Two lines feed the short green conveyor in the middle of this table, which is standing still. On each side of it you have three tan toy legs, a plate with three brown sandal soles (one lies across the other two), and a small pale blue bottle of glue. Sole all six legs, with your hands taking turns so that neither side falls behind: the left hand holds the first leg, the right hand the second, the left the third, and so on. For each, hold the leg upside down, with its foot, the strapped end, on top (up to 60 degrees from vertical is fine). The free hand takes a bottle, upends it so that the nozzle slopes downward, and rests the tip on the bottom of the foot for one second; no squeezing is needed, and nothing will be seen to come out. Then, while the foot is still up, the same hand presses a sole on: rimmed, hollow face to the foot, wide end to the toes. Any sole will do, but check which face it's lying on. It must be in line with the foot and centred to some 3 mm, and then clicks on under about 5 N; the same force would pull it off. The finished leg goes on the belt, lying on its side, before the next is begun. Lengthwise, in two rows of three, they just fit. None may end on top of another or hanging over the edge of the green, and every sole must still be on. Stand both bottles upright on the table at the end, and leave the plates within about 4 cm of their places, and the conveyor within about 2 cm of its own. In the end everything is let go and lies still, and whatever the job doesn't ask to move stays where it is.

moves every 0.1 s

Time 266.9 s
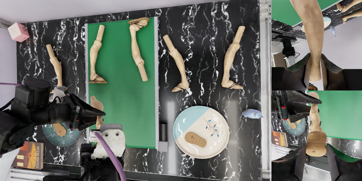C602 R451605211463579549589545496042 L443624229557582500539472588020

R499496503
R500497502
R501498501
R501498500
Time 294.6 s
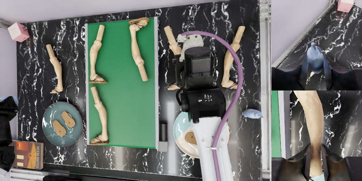C602 R507654266483586549599512512020 L329644240448536578581492558029

R466454470485508515490 L542512480478503478490
R463459471485507515490 L540500483483502480490
R460463470484507515490 L541491484486502480490
R459470469482508515490 L541490483486501480490
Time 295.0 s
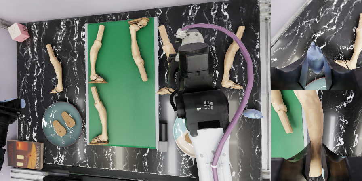C602 R499640261477587543597525502020 L338643239458554572581486558029

R462477469481508514490 L540493482486501481490
R459479467481508514490 L542492481485501481490
R457479465480509514490 L543492479485501481490
R459480466482508514490 L541492480485501482490
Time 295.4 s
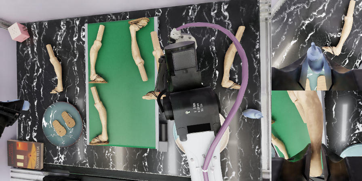C602 R489634256471590533593535489020 L349638238469567568579479558029

R456482465481509514490 L542493480485501481490
R454485463481509514490 L543496479484501480490
R456487466482509513490 L541500479483501481490
R454490466482509513490 L542499478483502481490
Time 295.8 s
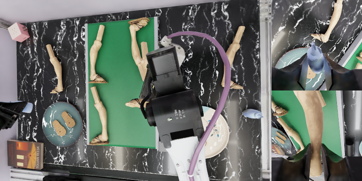C602 R477631248464590524588541475020 L358633236480576562576471559029

R452492467482510514490 L543497478483502481490
R455493470483509513490 L542496478483502482490
R454497468482509513490 L544494478483502481490
R453495468483510513490 L545494477482502480490
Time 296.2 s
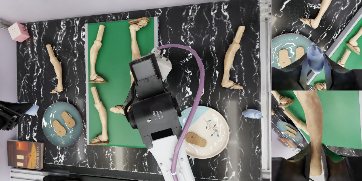C602 R466633241458590512581543460020 L369629235494584555572466560029

R458495471485509513490 L541495476483501481490
R460488474489508512490 L545492476482501480490
R461480478494507513490 L549490474481502479490
R470475483498506511490 L542492477483502482490
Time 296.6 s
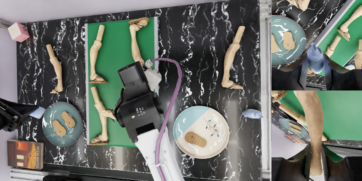C602 R456638235454589503575540447020 L379626234509588546567460563029

R478475487500503510490 L544491475483502481490
R486475491501501508490 L545490473481502480490
R491477494502500507490 L539490476483501482490
R493479492501499506490 L544487476483502481490
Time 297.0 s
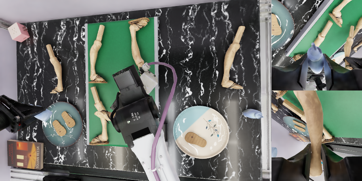C602 R453637234452588504572542444020 L390622232524590537561456566029

R494479492501499505490 L546487474481502479490
R494480491501498505490 L540488475483502482490
R495481492502498504490 L544486475482502481490
R496484493501499503490 L545484474481502480490
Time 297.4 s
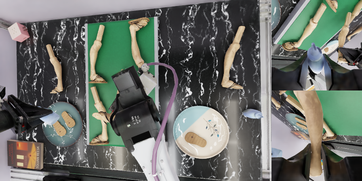C602 R452634234449586504570544444020 L398620231536588530556454568029

R497490494 L539485476483502482490
R499499496 L543483476482503480490
R500504498 L545482474480502479490
R501505499 L539483477482502482490
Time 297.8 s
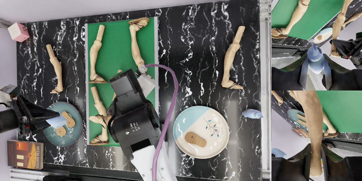C602 R451630232447585505570547446020 L410615229552583520549452572029

R501505500 L543481476481503480490
R501505501 L544479475480503479490
R501505502 L538480477482502482490
R501504502 L542479476481502480490
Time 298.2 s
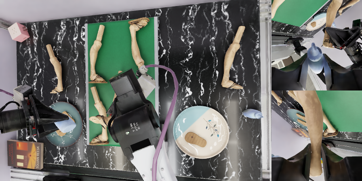C602 R451630232448585504570546445020 L420612227563577512544452576029

R500504502 L543476476481502479490
R500504502 L537478479483502481490
R500504502 L537480481483503482490
R500504502 L533482484484502483490
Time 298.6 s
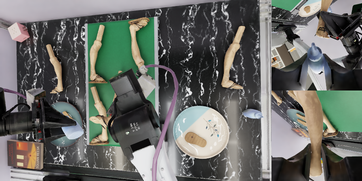C602 R451630232448585504570546445020 L429607224574568504538453580029

R500504502 L531483485484502484490
R500504502 L528484485486502485490
R500502502 L524487485486502488490
L520491485487502490490
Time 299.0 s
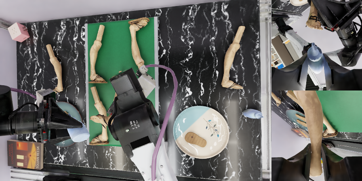C602 R451631232448585504570545445020 L437603224581558500533454582029

L517493485488502492490
L515495485488503493490
L514495485488503493490
L514494485488503493490
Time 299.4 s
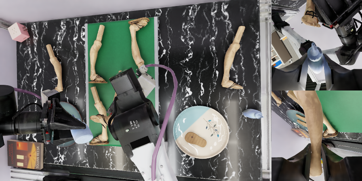C602 R451631232448585504570545445020 L441601224584555499531454583029

L513495485489503494490
L510497485489503495490
L507499486490503496490
L505501486490502497490
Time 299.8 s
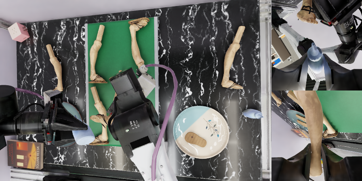C602 R451631232448585504570545445020 L443600223585552498530454584029

L505501486490503497490
L504502486490503497490
L504500485491503497490
L503501486491503498490
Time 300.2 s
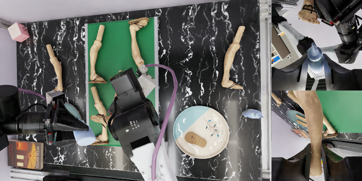C602 R451631232448585504570545445020 L443601222586551495530457585029

L502501489493502499490
L500498493496501499490
L499498497
hold
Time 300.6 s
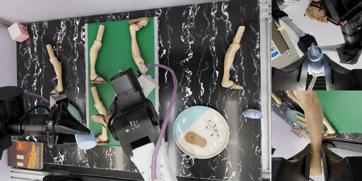C602 R451631232448585504570545445020 L444601220587549491531461587029

hold
hold
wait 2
L510501495
L521502489
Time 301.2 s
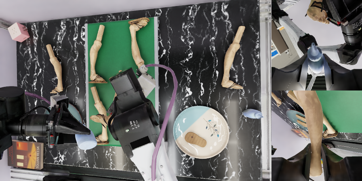C602 R451631232448585504570545445020 L445602219586549490531463588029

L530504487
L532500489504499500490
L526499496506498500490
L515499504507496501490
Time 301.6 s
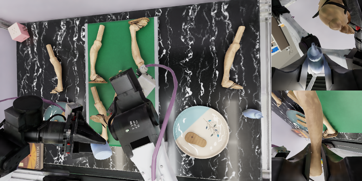C602 R451631232448585504570545445020 L454604213586548486534466588029

L508502510507496501490
L504505514507496501490
L503504512506497501490
L502506512505497501490
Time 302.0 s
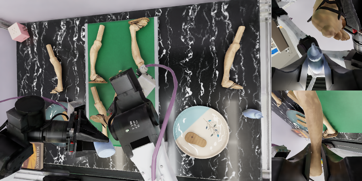C602 R451631232448585504570545445020 L455604214587548488532464587029

L502508513505497502490
L502510514504498502490
L501512515504498502490
L501514516504498502490
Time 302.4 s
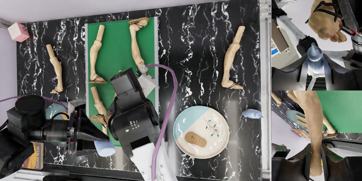C602 R451631232448585504570545445020 L455604215587548488532463587029

L501515517504498502490
L501512516504498502490
L501510514504498502490
L501509513505498502490
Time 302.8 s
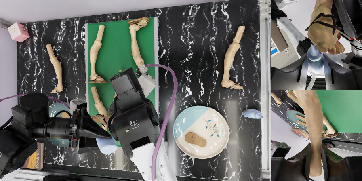C602 R451631232448585504570545445020 L456606216587548488532464588029

L500507512505498501490
L500506513505498501490
L499507512505498502490
L500507510504498502490
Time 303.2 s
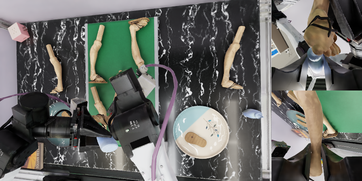C602 R451631232448585504570545445020 L456607217587549489532463587029

L500505508503499502490
L500501505
L500500504
L499499504
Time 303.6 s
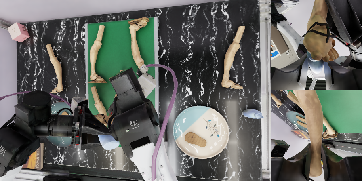C602 R451632233449586505570545444020 L456608218586550490532462587029

L499499503
L499498503
L499498502
R500500498 L500498502
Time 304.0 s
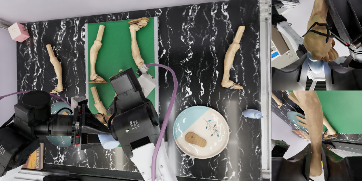C602 R451631233449586505570545445020 L456608218586550490532462587029

R500500497 L500498502
R500500497 L500498502
R500500497 L500499501
R500500497
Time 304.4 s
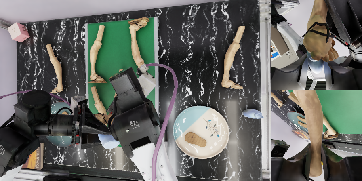C602 R451631233449586506570546445020 L456608218586551490532462587029

R500500497
R500500497
R500500497
R500500497
R500500497 L499495497
R500500497 L498491493
R500500497 L488483492
R500500498 L479476492502499501490
L464476493504499506490
L453478494507499510490
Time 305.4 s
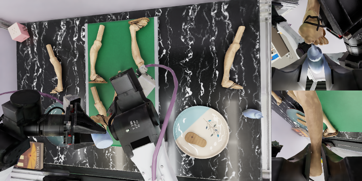C602 R451631232447585503570545445020 L451604221585552495531458586029

R501502501 L456485489506500511490
R501502506503501499490 L458498482504502515490
R501502506503502499490 L459508478503503518490
R501501507503502499490 L466507478503503517490
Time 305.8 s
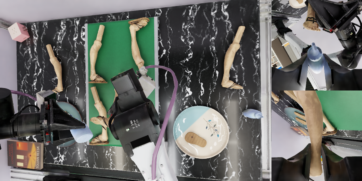C602 R451632231447585501570544445020 L438604224578563503534454582029

R500500507504502499490 L463509481504503518490
R500497507504502499490 L459511483505502519490
R501498506503501499490 L465507482505502516490
R501497503 L463508483506501517490
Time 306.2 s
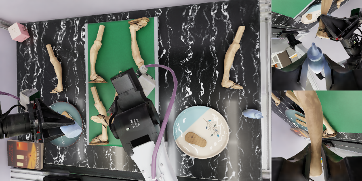C602 R451632232448585503571545445020 L426608225566574510541453578029

R500497502 L462509483506502518490
R500497501 L467511483504502516490
R500496501 L464517484503501517490
R499496501 L462522485503501519490
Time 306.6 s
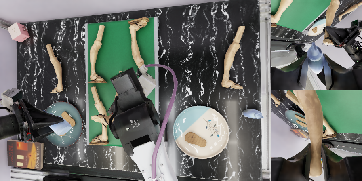C602 R451632232448585504571545446020 L415610226554582519547452574029

R499496501 L468520484502501516490
L465518488505501517490
R501502498 L464518490507501518490
R501504497 L469516490505501516490
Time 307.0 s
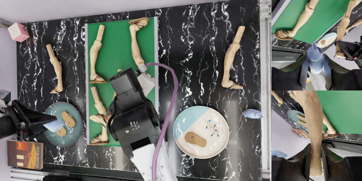C602 R451630233448585506570547446020 L406615226542587525553454572029

R501504497 L466518492506501517490
R501504498 L464519494507501518490
R501504498 L468519492506501516490
R500503498 L466518494507501518490
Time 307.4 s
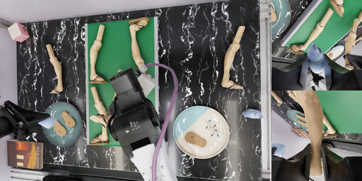C602 R451631233448585505570546446020 L394621228525591534560458568029

R500503499 L464517496509501519490
R500503499 L469516495507501516490
R500503499 L466517496508500517490
R500503499 L463517499509500518490
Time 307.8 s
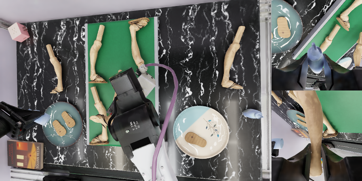C602 R451631233448585505570546446020 L383625229511590542565461565029

R500503499 L469516498507500517490
R500503500 L466516499508500518490
L464517501509500519490
L468517499508501517490
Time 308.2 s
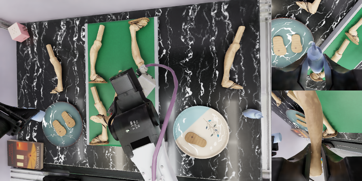C602 R451631232448585504570545446020 L373631230497587550570467563029

L464516500509500518490
L463515503511500519490
L469513502509500517490
L466514503510500518490
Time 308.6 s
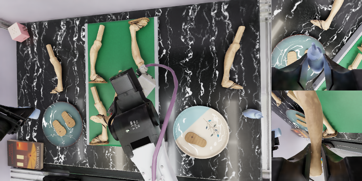C602 R451631232448585504570545446020 L362636231483580557574472561029

L464513506511500519490
L468513503510500517490
L465513504510500519490
L464511507512500520490
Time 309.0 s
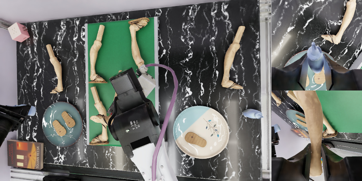C602 R451631232448585504570545446020 L352642232471572563578479559029

L470509506511500518490
L467511506512500519490
L466510509513500520490
L470509507512500517490
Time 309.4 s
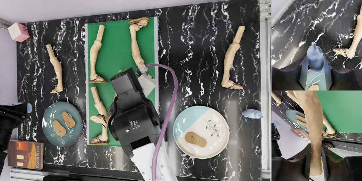C602 R451631232448585504570545446020 L341647234460560569580486558029

L468511508512499518490
L467514510513500519490
L473516508510500517490
L474521506510500517490
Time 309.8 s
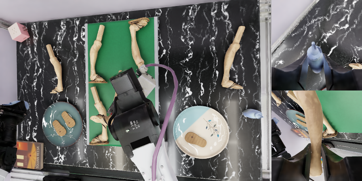C602 R451631232448585504571545446020 L331654235451547573581494558029

L477516508511500517490
L479515508512500516490
L486509504509500512490
L494504503508501509490
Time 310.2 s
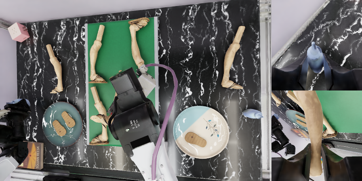C602 R451631232448585504571545445020 L325661237446537575581500559029

L500501503508501507490
L502508501506501505490
L503516496502500504490
L504513495
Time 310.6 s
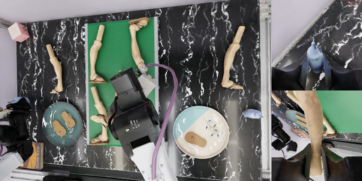C602 R451631232448585504571545445020 L323663238444529578581501558029

L504509495
L505508496
L506513495
L507517494
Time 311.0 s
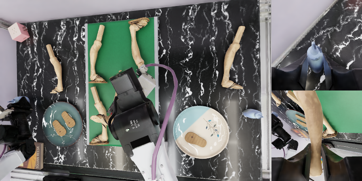C602 R451631232448585504571545445020 L323664239443526578581501558029

L507516493
L507512493
L507508494
L507507494
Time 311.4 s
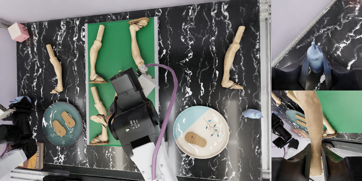C602 R451631232448585504571545445020 L323665239443525578581501559029

L507508493
L506508494
L504505496
L503502499
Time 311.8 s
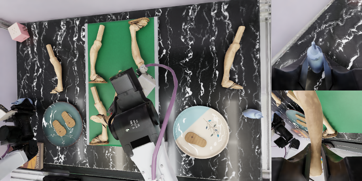C602 R451631232448585504571545445020 L323667237443527577581502559029

L503501501
L503501501
L503501501
L502501501
hold
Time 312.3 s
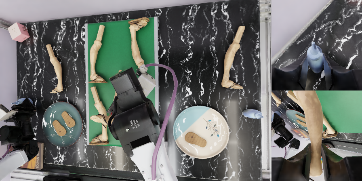C602 R451631232448585504570545446020 L324667237443527578581502559029

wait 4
L500500500501500500540
L501500500501500500540
L501500500501500500540
L501500500500500500512
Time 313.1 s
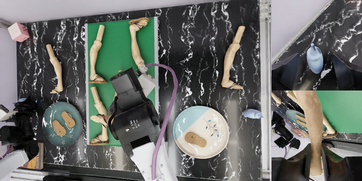C602 R451631232448585504570545446020 L324667237443526578581502559069

L500501500500500500507
hold
hold
hold
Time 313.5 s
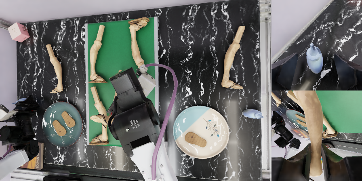C602 R451631232448585504570545446020 L324667237443526578581502559075

hold
L507495490
L513490481
L522483473496500496500
L524471472494499493500
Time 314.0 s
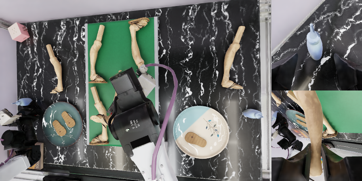C602 R451631232448585504570545446020 L329666231444529578582503557075

L518474480494498493500
L520489478487497488500
L524511474478497484500
L531515474472497480482
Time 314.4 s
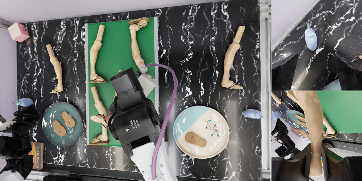C602 R451631232448585504570545446020 L336659227447540575582499558073

L533502479474497480482
L534499481474496479486
L535504476472495479500
L537508472470495479500
